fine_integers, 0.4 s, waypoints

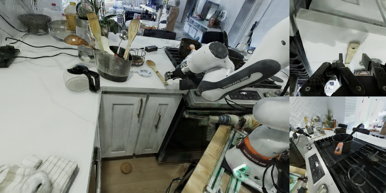R 507 -38 47, 56 -32 -76, 46 89 -3, 43. Camera 214 620 451, 43 -65 -63, -74 -65 16
50701,-3835,4741,5740,23891,-2522,4348

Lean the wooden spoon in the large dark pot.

54442,-4953,1116,5681,23543,-2249,4302
